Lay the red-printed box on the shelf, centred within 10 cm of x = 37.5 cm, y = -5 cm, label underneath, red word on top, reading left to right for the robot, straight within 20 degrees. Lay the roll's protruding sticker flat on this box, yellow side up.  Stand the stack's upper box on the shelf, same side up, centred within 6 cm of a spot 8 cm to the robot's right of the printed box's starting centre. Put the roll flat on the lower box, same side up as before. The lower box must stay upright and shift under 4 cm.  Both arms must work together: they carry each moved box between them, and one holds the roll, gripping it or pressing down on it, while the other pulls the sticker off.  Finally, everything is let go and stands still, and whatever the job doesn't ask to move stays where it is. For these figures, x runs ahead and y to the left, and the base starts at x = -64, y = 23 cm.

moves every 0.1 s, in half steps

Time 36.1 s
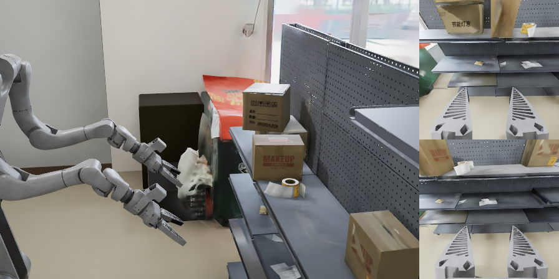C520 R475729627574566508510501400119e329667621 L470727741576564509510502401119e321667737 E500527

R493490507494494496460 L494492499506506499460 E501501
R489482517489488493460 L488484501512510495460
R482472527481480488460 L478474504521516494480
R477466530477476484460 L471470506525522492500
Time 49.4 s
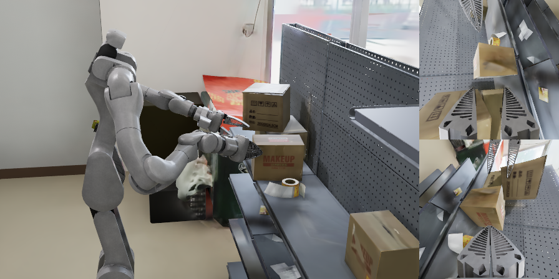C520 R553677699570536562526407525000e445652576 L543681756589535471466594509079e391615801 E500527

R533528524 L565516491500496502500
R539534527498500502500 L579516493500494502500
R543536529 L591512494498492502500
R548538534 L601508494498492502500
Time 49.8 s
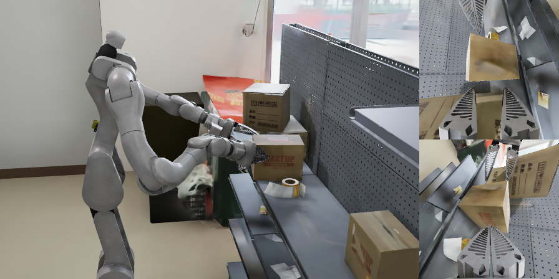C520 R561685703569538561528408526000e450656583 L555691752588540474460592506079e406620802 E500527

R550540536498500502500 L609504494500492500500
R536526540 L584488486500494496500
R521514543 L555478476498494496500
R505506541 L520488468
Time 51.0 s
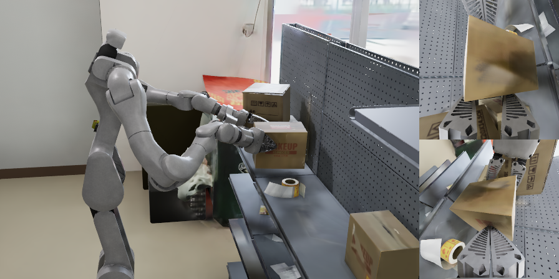C520 R568673707570539559529408527000e459656590 L568675742589540479459591503080e417626800 E500527

R491466495 L498458462498506498500
R489484505 L495478471
R489494509 L497488477
R489500511 L495494477
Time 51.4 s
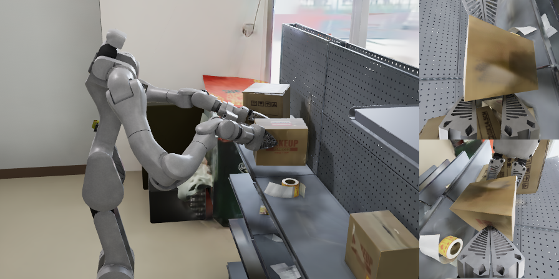C520 R569670706570539560528408527000e459654587 L568671741589540479460592503080e418626800 E500527

R489500511 L495494477
R489500511 L494494479
R489500511 L494494479
R489500511 L495494477
R491500511 L495496477
R491500511 L495496477
R489500511 L497494477
R489500511 L496494479
R489500511 L494496479
R489502511 L495496477
R487502492 L499496458500510500500
R485502474500498504500 L503496440502516500500
R481500452498500504500 L510492417502522498500
R479500439498500504500 L511494401502528498500
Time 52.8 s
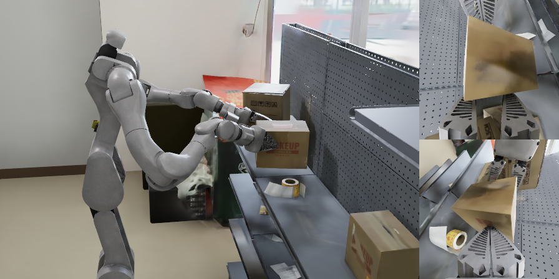C520 R568670697570541558531409527000e457651581 L570671731587540472460591508080e423627799 E500527

R477502423498502504500 L514494383502532498500
R475500417496502504500 L515494373502534498500
R476500411496502504500 L516492363500538500500
R479500407496502504500 L517490357500540500500
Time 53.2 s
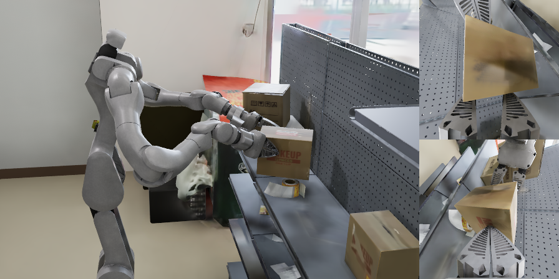C520 R566670677571546553536411528000e450641568 L575672711580541456463591517080e434631796 E500527

R479502405496502504500 L515490353500540498500
R479504407496502504500 L513490353498540498500
R478508409495502505500 L509492350498540500500
R478510409495502505500e442434463 L507492350500540500500
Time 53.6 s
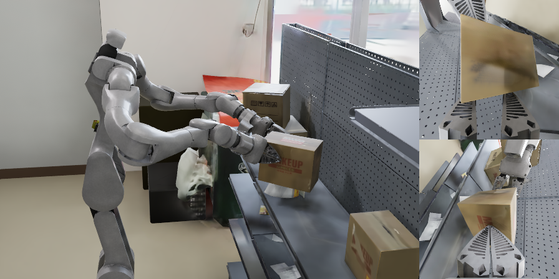C520 R565668657572549550539413529000e442623555 L581672688569540440468592524080e451633788 E500527

R478518409493502505500e421504491 L504492347500540498500
R473534400495504509500e405550507 L495494338500542498500
R474548394497506512500 L485502331500542498500
R481542401499506510500 L491502338498540498500
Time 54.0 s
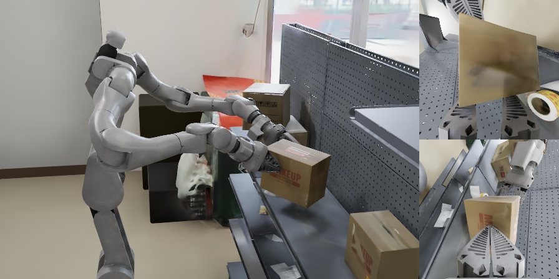C520 R562671638571554546544416531000e429627555 L585675663554541426474591532081e469631775 E500527

R493570441 L493544390498532498500
R497604475e478532516 L488582432498524498500
R499588494e490534517 L482576462498514500500
R508548499 L485542470496508500500
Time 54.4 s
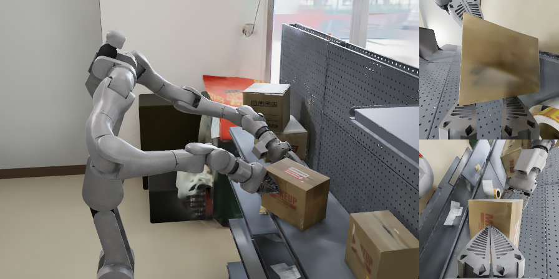C520 R561688632570555545546417531000e424632557 L586690654546541422478591535081e479628763 E500527

R508524501 L483518474496506500500
R504514498 L479510475498508502500
R489504487 L495500487498508502500
R473504475e457508505 L510496499498508500500
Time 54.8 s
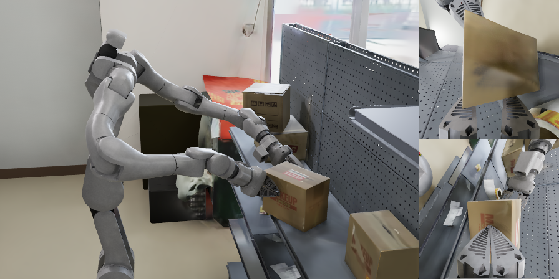C520 R561690631571554545544416531000e423632558 L586692654545540420478591534081e480627761 E500527

R488508452500498502500e473502503 L505492523501506492500
R505516438499494506500 L499488544502502486500
R536512420497494506500 L479492558502502482500
R552506415496492504500 L468496565505502478500
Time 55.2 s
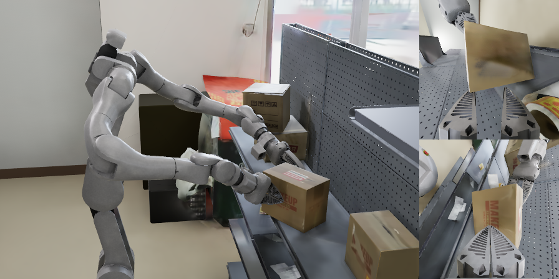C520 R563692618568556547546417533000e425631557 L584689661546536419489593535081e477627767 E500527

R562500413496492504500 L464498566505502478500
R567496411496492504500e580500505 L462498566505500478500
R573486410496492502500e590516519 L460498566505500476500
R581476413496492498500 L456500563505502476500
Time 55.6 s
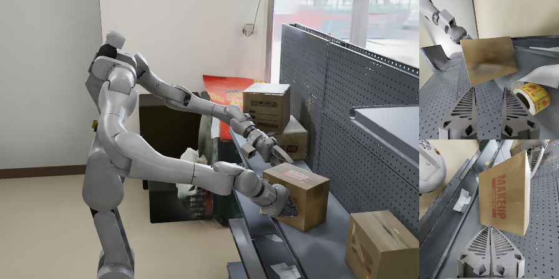C520 R573696602561561550548421538000e440631558 L577687672550530419506593537081e466630779 E500527

R584472451496492498500 L447510526504504468500
R588468492498492498500e607528549 L439516491505504458500
R581470530500494496500 L430522460505504456500
R573478549500496496500 L428524447505506458500
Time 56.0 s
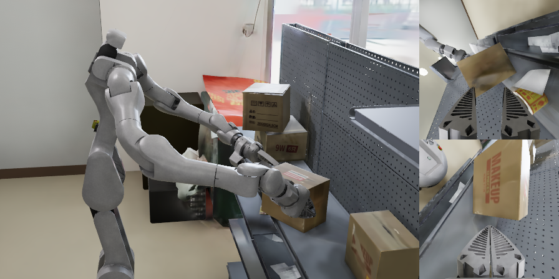C520 R587694600559562552546422542000e458635566 L566690670555518418533585541081e455636783 E500527

R555492549498496500500 L436520446504506462500
R545494544500496500500 L447516452502504466500
R533496530 L462508465501502476500
R520500520500498500500 L474508477502502484500
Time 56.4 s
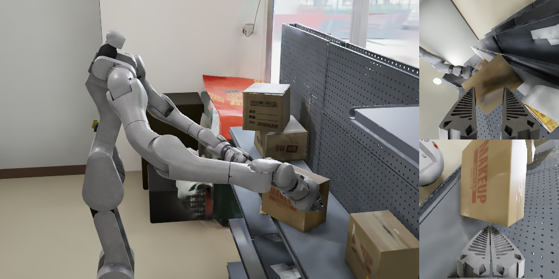C520 R595692608558562553545422543000e467636572 L557692662555508417552575541081e451643780 E500527

R507504509 L487502488501500492500
R502506502 L495502495
R498508500
R496510500
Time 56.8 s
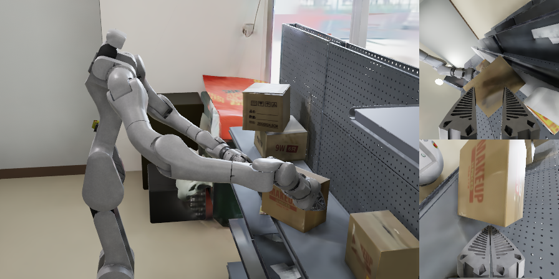C520 R596692608558562553545422543000e469636573 L556693661555507417553574541081e450644780 E500527

R496508500
R496508500
R498508500
R498506500
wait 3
R495500509 L507500493
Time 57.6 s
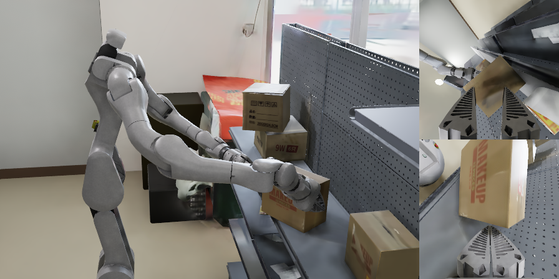C520 R595693609557563553545422544000e468637573 L556693660555507417553574541081e450644779 E500527

R490500519 L516500486
R488498521 L522498484
R486500520 L522498482
R486500520 L520498482
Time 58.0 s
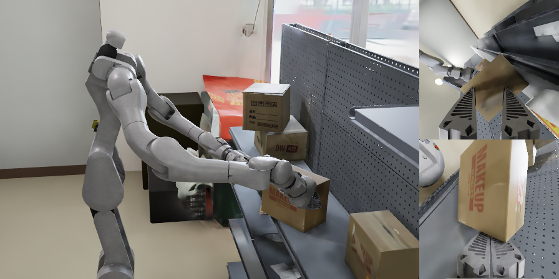C520 R593693613557563553545422544000e465638572 L559693657555507417553574541081e453645776 E500527

R486500520 L520498482
R490490513 L519488488494500503500
R493480511502500502500 L519478494485498508500
R497462512504502500500 L528464499474494517500
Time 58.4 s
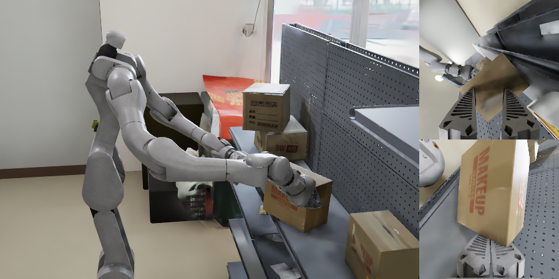C520 R593691611559564549547423544000e462637570 L563690656556503417549579537081e455646774 E500527

R501450510504506498500 L534456498465492524500
R501462506504508500500 L533470496463492528500
R499478508504506500500 L532482498464490530500
R501484508504506500500 L531488496468490533500
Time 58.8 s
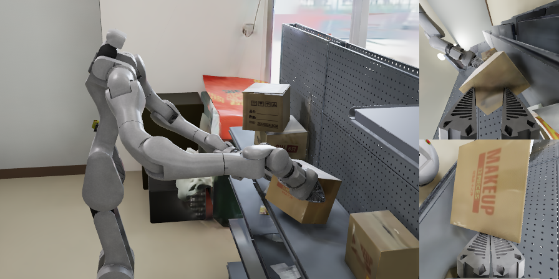C520 R595685609563564545550423540000e460636568 L570684656563495422530594518081e455648769 E500527

R503486506504508500500 L531492492470490535500
R505488507504508500500 L529496489472488537500
R505492507504508500500 L529500489475488539500
R505496505504508498500 L526502485479490540500
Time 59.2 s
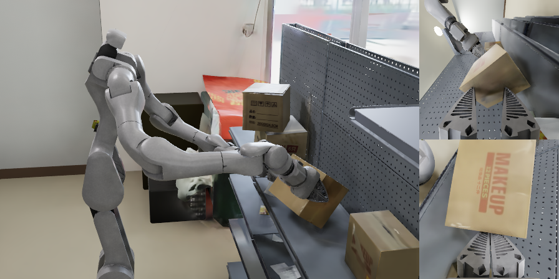C520 R597684606566564540553423536000e459637568 L578684657571500430502600502081e454651766 E500527

R507500505504508498500 L526504483481490540500
R507506505504508500500 L526508483485490543500
R509508505502508498500 L528508483487488543500
R508514503502508498500 L528510481491490543500
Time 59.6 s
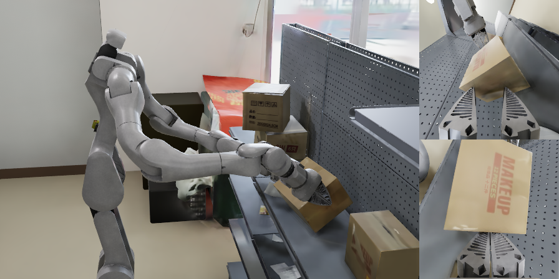C520 R599686603569564535556423531000e458638568 L585688656575517436472596492081e455653762 E500527

R508516503504508498500 L529512479493490543500
R510518503504508498500 L533510480497490544500
R512522501502510498500 L533510478499492544500
R510536501502510500500 L533518478503494543500
